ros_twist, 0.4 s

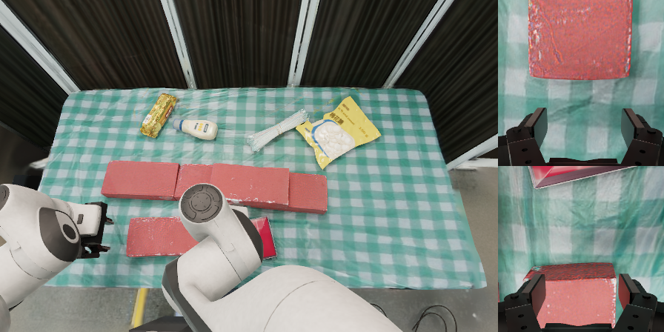R 319 88 117, -1 9 -100, -100 -5 1, 59. L 312 378 117, -1 -10 -100, -100 -7 2, 59. Camera 210 -32 881, 38 3 -92, 3 -100 -2

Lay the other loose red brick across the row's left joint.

right_twist: {linear: {x: 0.000, y: -0.003, z: 0.002}, angular: {x: 0.00, y: 0.00, z: 0.00}}
right_gripper: {position: 0.059}
left_twist: {linear: {x: 0.002, y: -0.002, z: 0.002}, angular: {x: -0.01, y: 0.01, z: -0.02}}
left_gripper: {position: 0.059}
